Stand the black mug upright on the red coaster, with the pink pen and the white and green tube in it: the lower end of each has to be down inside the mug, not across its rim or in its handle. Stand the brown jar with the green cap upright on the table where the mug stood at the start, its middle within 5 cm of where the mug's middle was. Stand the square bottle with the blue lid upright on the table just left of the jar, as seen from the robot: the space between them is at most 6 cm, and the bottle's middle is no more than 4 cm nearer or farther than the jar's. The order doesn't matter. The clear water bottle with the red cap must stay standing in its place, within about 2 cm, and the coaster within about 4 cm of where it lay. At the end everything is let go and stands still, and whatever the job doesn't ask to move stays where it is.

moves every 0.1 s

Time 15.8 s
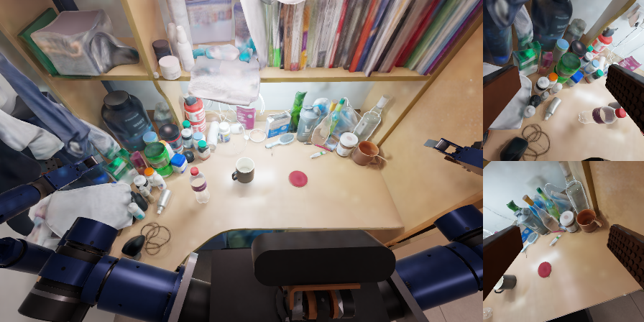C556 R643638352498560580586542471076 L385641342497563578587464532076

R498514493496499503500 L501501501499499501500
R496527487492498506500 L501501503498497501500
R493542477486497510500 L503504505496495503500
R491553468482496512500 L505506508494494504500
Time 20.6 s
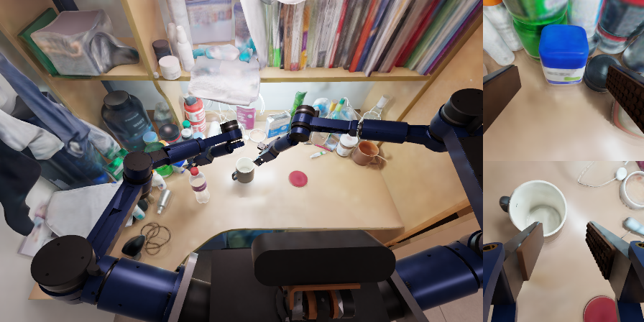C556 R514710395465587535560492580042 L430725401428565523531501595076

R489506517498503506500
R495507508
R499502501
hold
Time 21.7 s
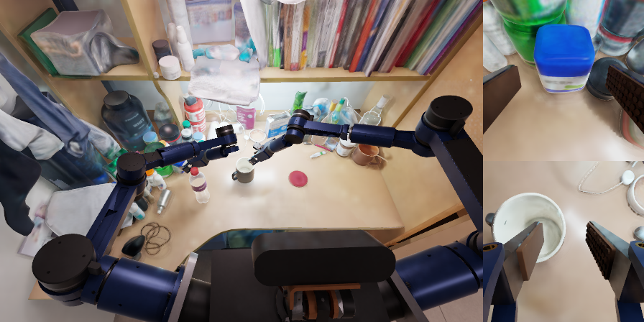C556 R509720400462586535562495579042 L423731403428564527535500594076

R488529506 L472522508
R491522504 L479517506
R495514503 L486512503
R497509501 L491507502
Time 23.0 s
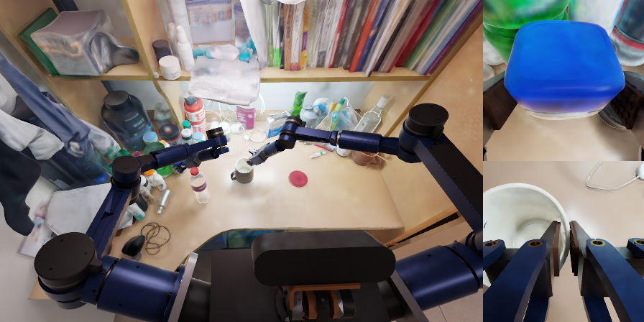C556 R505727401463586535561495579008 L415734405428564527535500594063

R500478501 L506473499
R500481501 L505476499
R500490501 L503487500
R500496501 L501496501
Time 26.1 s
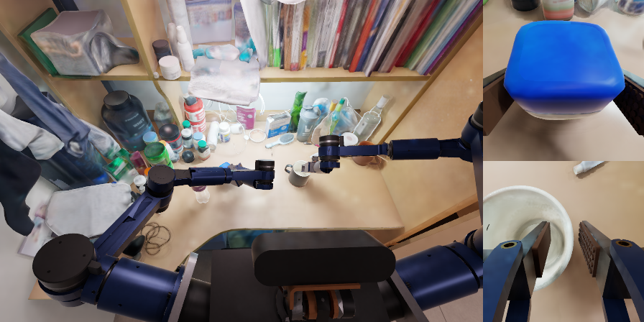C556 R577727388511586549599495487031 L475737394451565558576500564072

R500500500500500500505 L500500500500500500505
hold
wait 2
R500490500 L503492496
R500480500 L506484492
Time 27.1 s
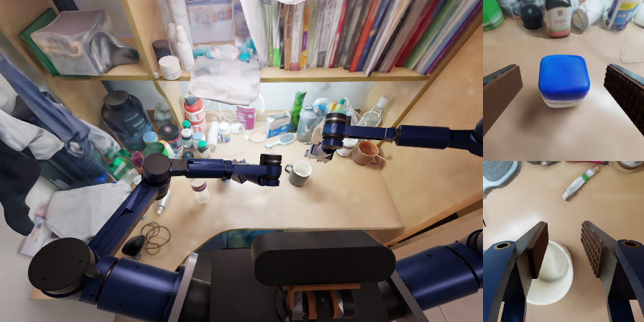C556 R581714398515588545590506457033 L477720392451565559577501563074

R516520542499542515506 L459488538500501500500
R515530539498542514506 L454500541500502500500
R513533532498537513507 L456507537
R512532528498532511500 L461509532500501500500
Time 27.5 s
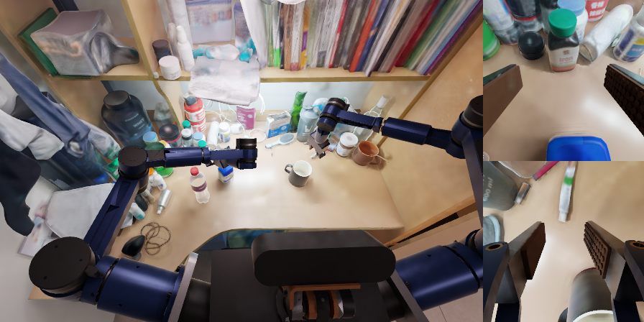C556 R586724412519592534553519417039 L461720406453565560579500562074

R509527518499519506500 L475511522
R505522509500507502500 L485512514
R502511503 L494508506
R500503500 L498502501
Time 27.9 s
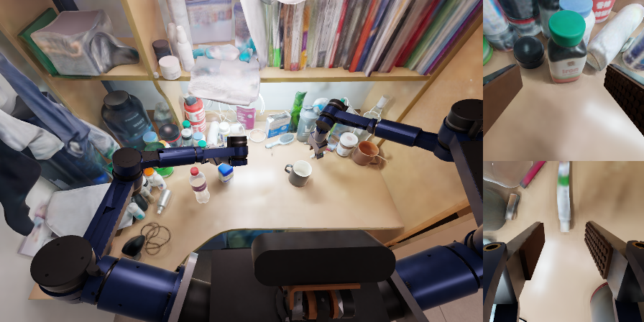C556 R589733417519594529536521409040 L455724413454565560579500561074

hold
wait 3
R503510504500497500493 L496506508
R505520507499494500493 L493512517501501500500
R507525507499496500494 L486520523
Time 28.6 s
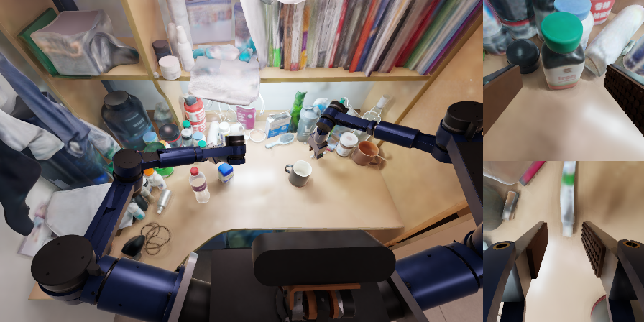C556 R590738420518594530540521411034 L453727418454565561580500560074

R507526507 L481527525
R504519504 L482524520
R502511502 L486518515
R501506502 L492512510
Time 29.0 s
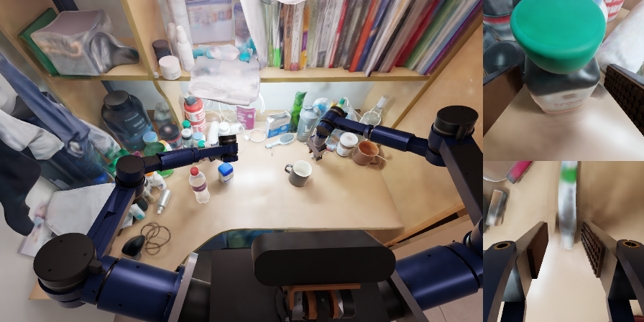C556 R592745422517594530540521411033 L446736426454565561580500560074

R501505501 L495507506
R500503500500500500467 L498503503500500500460
R500501500500500500467 L499501501500500500460
R500500500500500500479 L500500500500500500469
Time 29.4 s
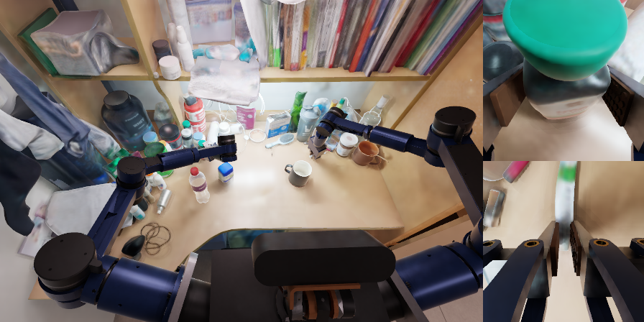C556 R592746422517594530540521411011 L445737427454564561580500560057

R500500500500500500490 L500500500500500500477
R500500500500500500490 L500500500500500500477
R500500500500500500490 L500500500500500500477
R499488499 L502487497
R499477497 L504475495
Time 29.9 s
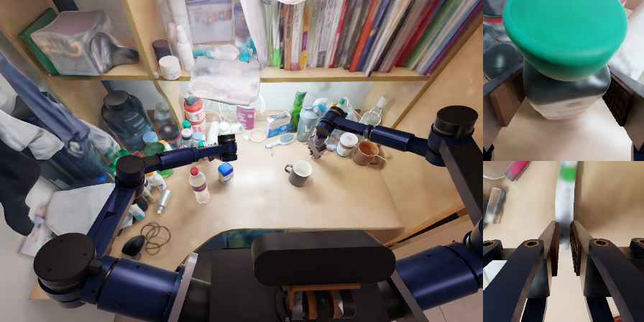C556 R591743421517594530541520411011 L446734426454565561580500560057

R499475499 L504473496
R499478499 L503476497
R499488499 L501487499
R500496500 L500496501
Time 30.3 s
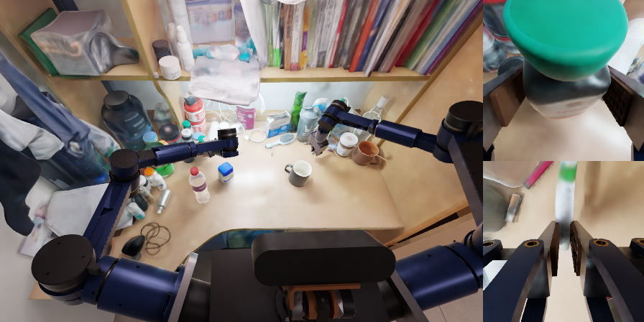C556 R591736420517594530541521411011 L447726426455564562580499560057

hold
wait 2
R499491498499496498490 L508492497
R498481495499491495490 L515484494499501500490
R496477491498479489490 L537485493499505500490
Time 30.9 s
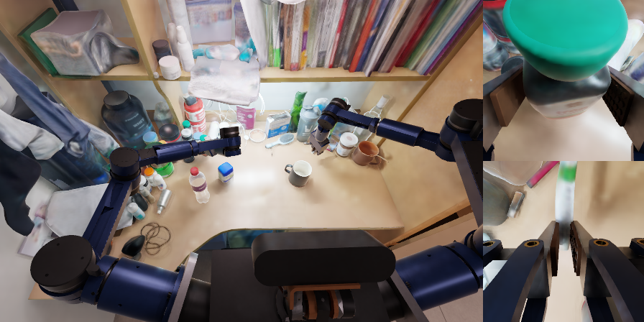C556 R590731418520593530552516416010 L452723424455565561581500559057

R496478488496468483490 L554490492500507500490
R494480488496465481490 L564495489500508500490
R494481490496465480490 L565497489500509500490
R494482491495464479490 L566500484500509500490
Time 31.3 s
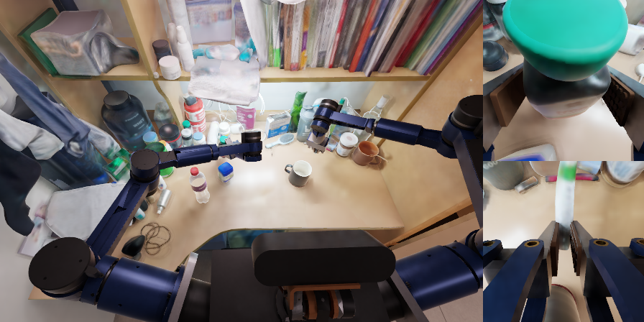C556 R589723414529588537588490454010 L477721419462565566587501549057

R493482492495464479490 L564502479500508500490
R493483494495465479490 L557507468500506499490
R493483494495465479490 L550511459500504499490
R492483494495465479490 L528520455500500500490
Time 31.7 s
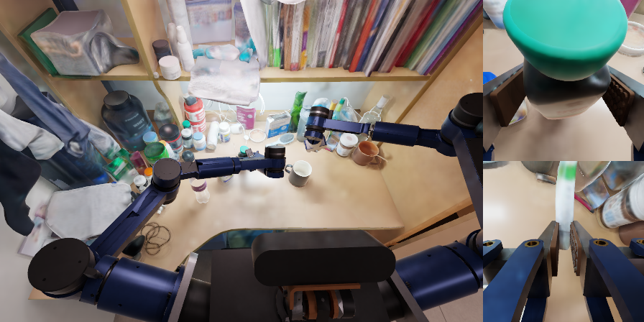C556 R586716411534581547590458508010 L499725405468565569591500543057

R492482495495465478490 L508527454500496500490
R492483495495466477490 L500530472
R492483495495467477490 L500528490
R491483494495466477490 L499518498
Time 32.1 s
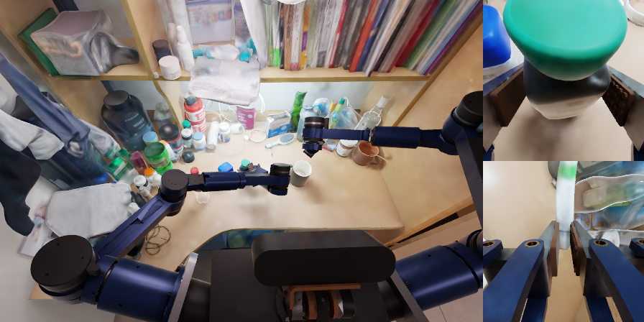C556 R583709408533574559554434552010 L499735396465565567589500546057

R491483494495466477490 L500510499
R491483495495467476490 L500504500
R490483495496468475490
R490484494497468475490
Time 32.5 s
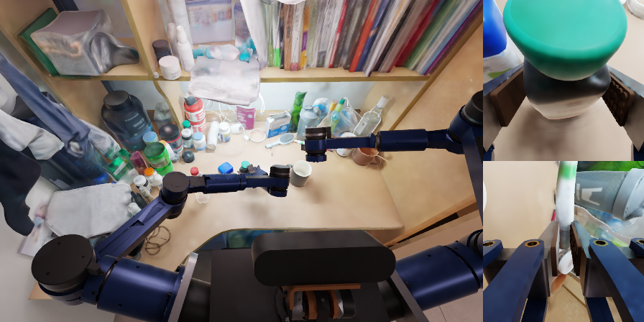C556 R579701406527567569495429571010 L499737395465565567589500546057

R490484494497468475491
R490485493497468474491
R490485493497468474491
R489487493498469474491
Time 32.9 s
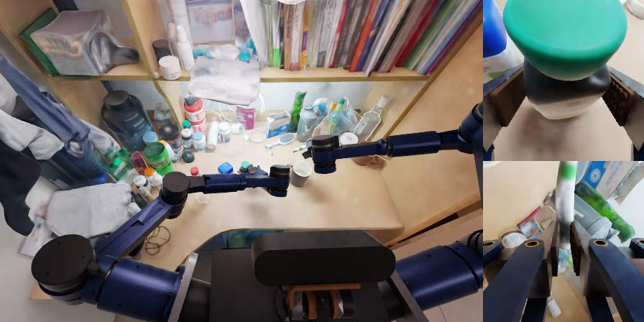C556 R574695403517562577436447556010 L499737395465565567589500546057

R489487493499469473491
R489492491499469473491
R489495490500470473491
R489506489500470473491
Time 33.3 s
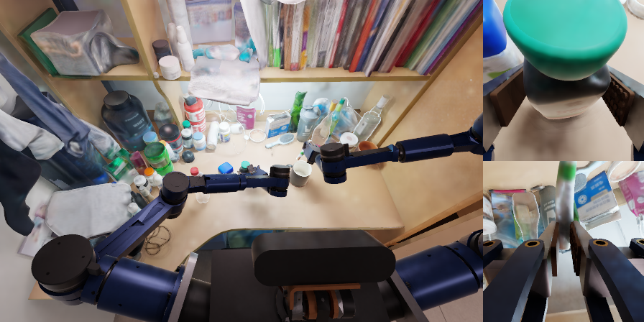C556 R569692399504558581403483517010 L499737395465565567589500546057

R489518487499470472491
R496539487499483484491
R500555488500495496491
R501551488
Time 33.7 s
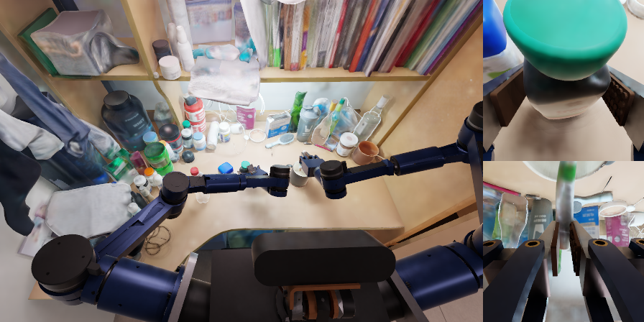C556 R567708395498558581400503495010 L499737395465565567589500546057

R501538490
R500525494
R500519495
R500509498
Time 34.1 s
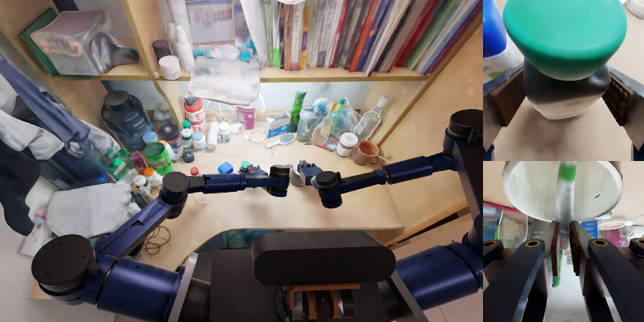C556 R567718393498558581400503495010 L499737395465565567589500546057

R500503499
hold
hold
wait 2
R500500500500500500525 L500500500500500500519
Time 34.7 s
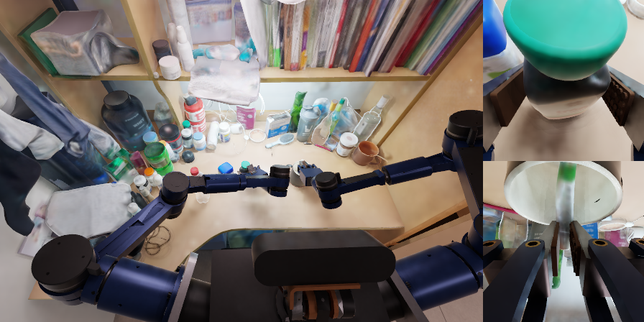C556 R567719392498559581400503495011 L499737395465565567589500546058

R500500500500501500525 L500500500500500500519
R500500500500500500521 L500500500500500500517
R499500500500500500505 L500500500500500500505
hold
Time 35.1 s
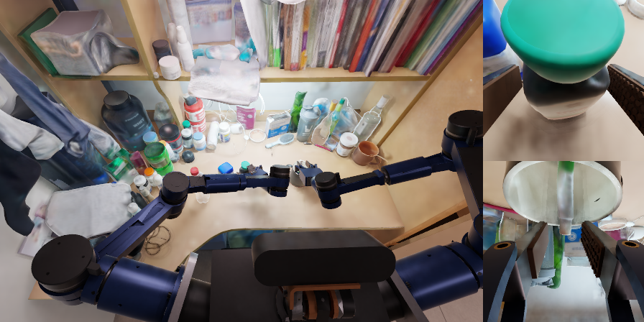C556 R567719392498558581400503495033 L499737395465565567589500546074

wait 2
R501491495 L501496497
R501483490 L502491495
R505475490498505504500 L504486493
R510470491495511507500 L505483492
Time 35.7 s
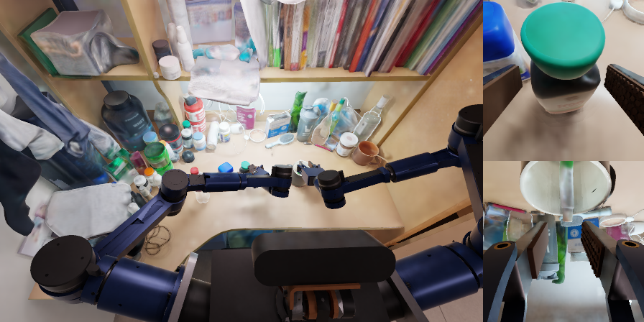C556 R569712388500561579400499501033 L501733393465565567589500546074

R518486511492523514500 L507476489
R524505528489533520500 L509471486
R528514533487536521500 L503468485
R527515533488536521500 L497467485
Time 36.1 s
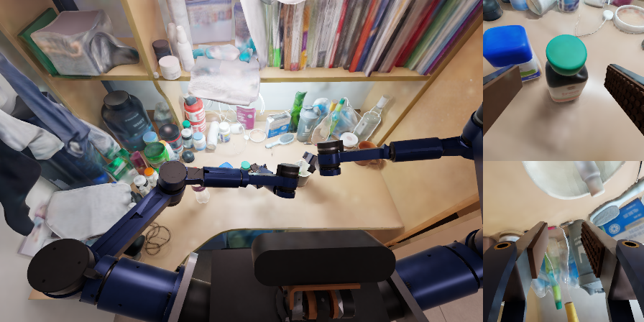C556 R579714398515576563416476549033 L502721387465565567589500546074

R527515532489537522500 L485470487
R526515531489537522500 L475474489
R526516530490537522500 L470477490
R526516529490537522500 L469478491
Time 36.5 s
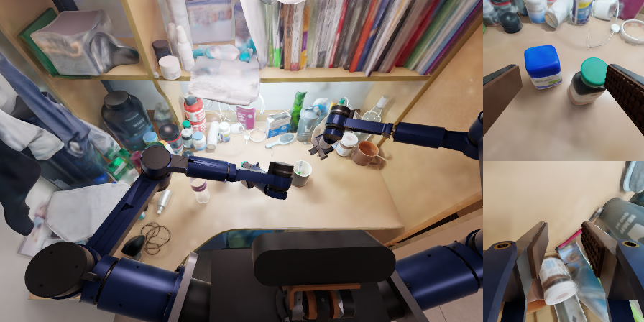C556 R588720409516589543458467584033 L494712382466565567589500545074

R527516528491537522500 L472481492
R526516528492537522500 L474484493
R527517527492537523500 L478487494
R529518527493537524500 L482489495
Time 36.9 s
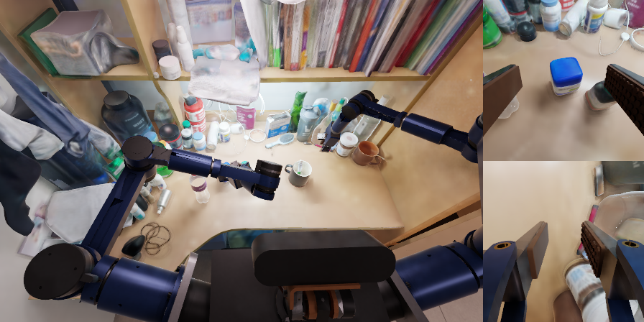C556 R600728423500597524527477593033 L482704378466565568589500545074

R531519526496528519500 L488492496
R531519524498519514500 L491494497
R521517518499509507500 L495497499
R512514514
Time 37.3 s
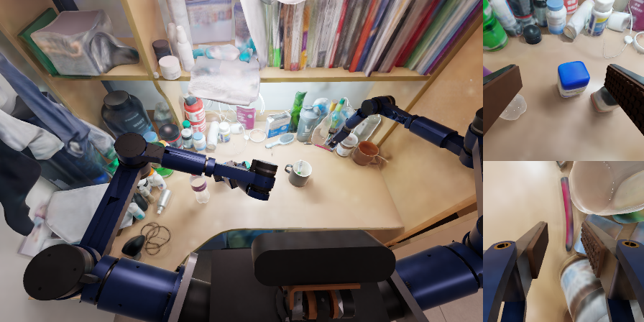C556 R611734432489597523552486584033 L479702377466565568589500545074

R502508506
R500503501
hold
hold
hold
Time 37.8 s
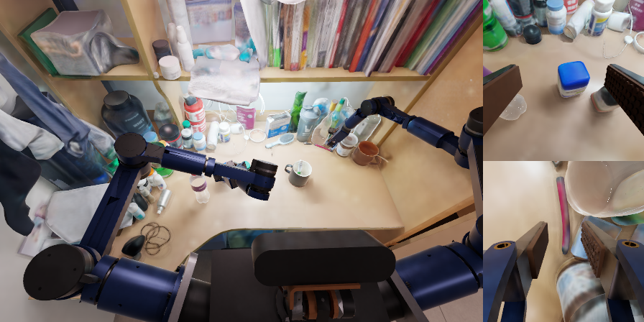C556 R611736433489597523552486584033 L479702377466565568589500545074

R498505501500499501486
R498509502500498501486
R499513502500499500490
R498515502
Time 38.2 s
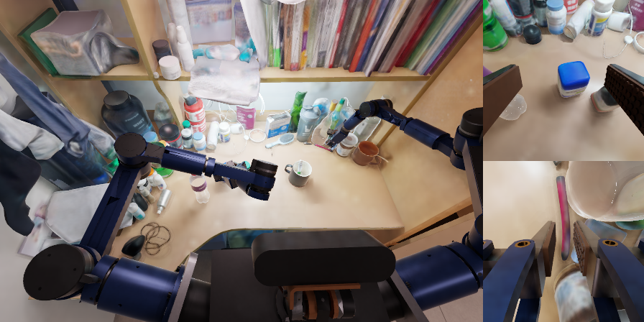C556 R611740434488597523551486585018 L479702377466565568589500545074

R497515502
R497514502
R498511502
R499509501
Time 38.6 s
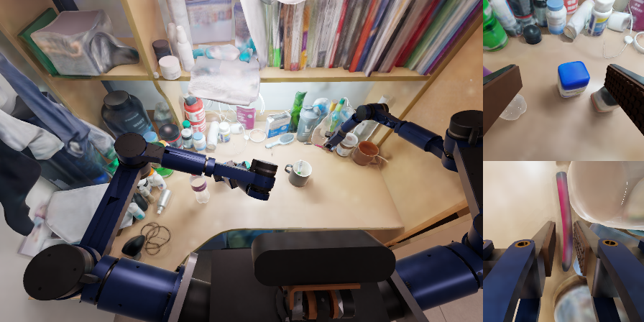C556 R610745435488597523551486585018 L479702377466565568589500545074

R499507501
R499506501
R499503501500500500482
R499500500500500500482
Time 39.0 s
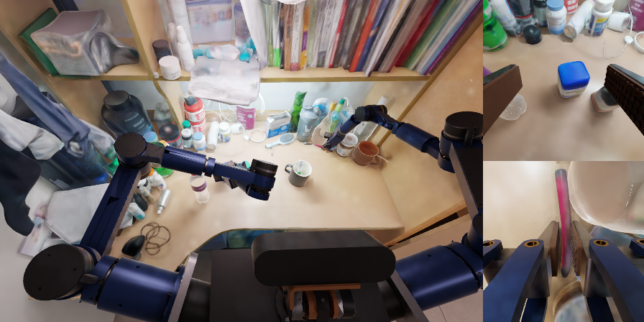C556 R610747436488597523551486585010 L479702377466565568589500545074

R500500500500500500490
R500500500500500500490
R500500500500500500490
R499495497
R497489495
R495480492
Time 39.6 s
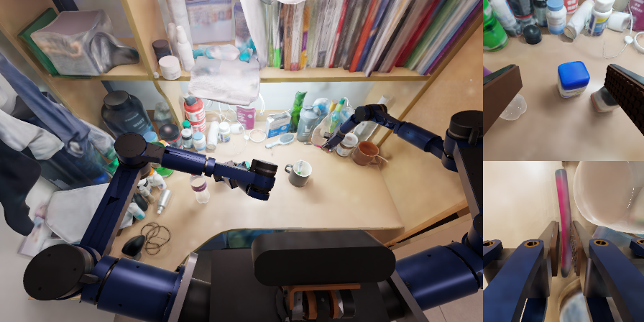C556 R609745434488597523550487585010 L479702377466565568589500545074

R493473488
R497482493
R501494500
hold
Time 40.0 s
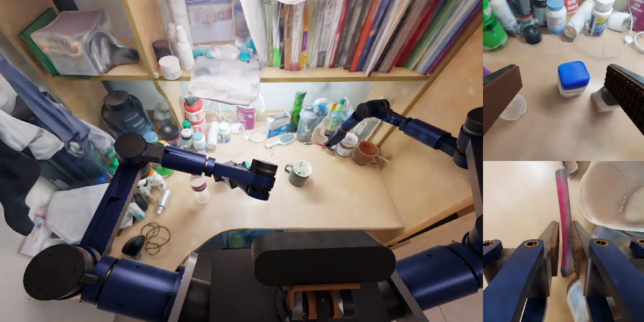C556 R607738432487597523550486585011 L479702377466565568589500545074

hold
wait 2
R493493490
R487486481500499499490
R480475474499484488490
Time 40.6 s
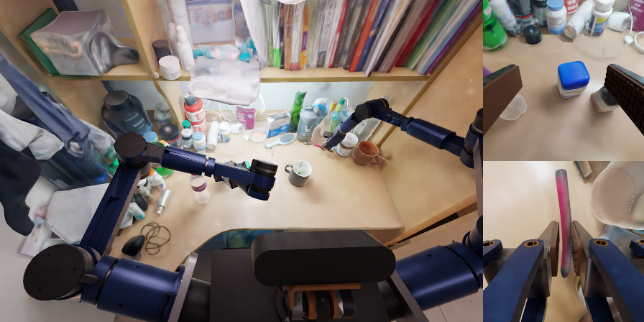C556 R604734425491597521546485588011 L479702377466565568589500545074

R473467468498470478490
R469459470498465475490
R472455472498465474490
R472454472499465473490
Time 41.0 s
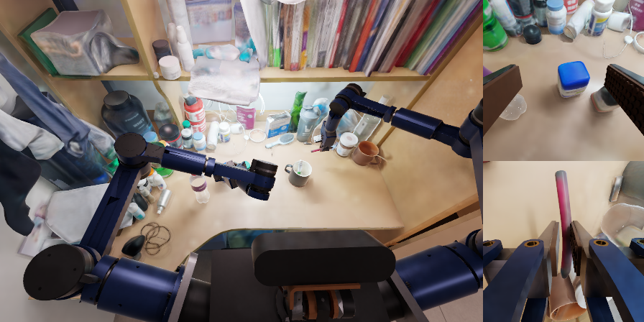C556 R595720413515597518499482598011 L479702377466565568589500545074

R472455472499465473490
R470465469498465473490
R468474467497466473490
R468489466497469475490
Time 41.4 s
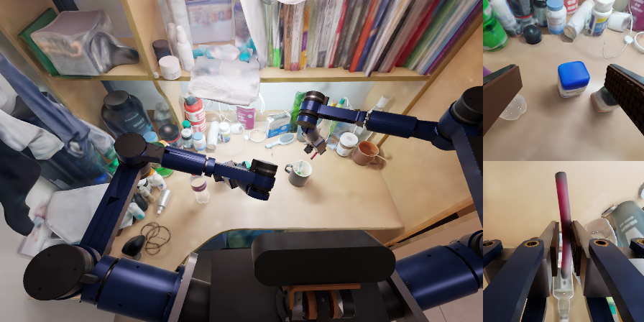C556 R582704398543584532440500580010 L479702377466565568589500545074

R469500466498472477490
R477510475499482486490
R485517486500492495490
R494511494
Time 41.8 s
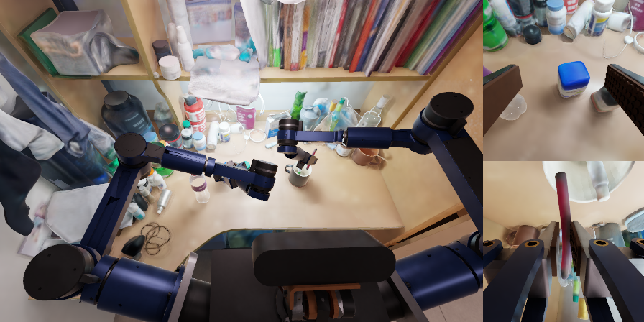C556 R574708390549576541425513565010 L479702377466565568589500545074

R498504497
hold
hold
R499509500
R498518498
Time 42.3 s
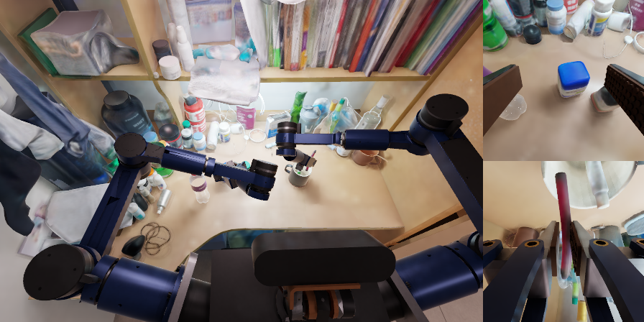C556 R574711389550576542425514565010 L479702377466565568589500545074

R496528496
R495535495499500499490
R496530495
R497523496
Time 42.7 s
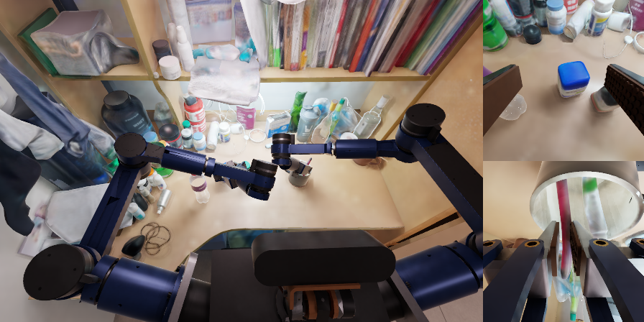C556 R572723388550576541425515565010 L479702377466565568589500545074

R498514498
R499509498
R499505499
hold
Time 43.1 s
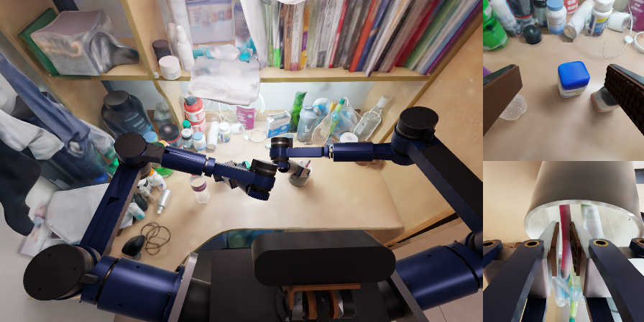C556 R572726388550576541425515565010 L479702377466565568589500545074

hold
hold
R500500500500501500514
R500500500500501500510
R500500500500500500509
